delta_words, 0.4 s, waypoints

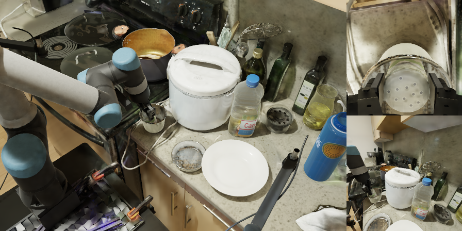R -96 872 803, 16 98 13, -61 0 79, 42. Camera 925, 0 74 67, 100 0 0

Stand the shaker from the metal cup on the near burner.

R up 60 tipaway 0 close 40
